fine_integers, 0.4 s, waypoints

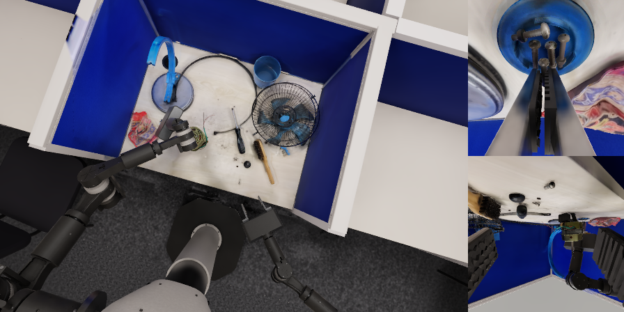R 368 -157 88, 68 61 -40, -67 74 -1, 70. L 596 314 32, 9 49 -86, -98 18 0, 3. Camera 435 -57 1228, 9 2 -100, 28 -96 0
36803,-15715,8810,-7279,18761,4690,6982,59631,31417,3238,-17282,20719,4626,273

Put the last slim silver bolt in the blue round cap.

36729,-15145,8884,-7272,18714,4816,7027,59382,31551,2838,-17266,20698,4583,0
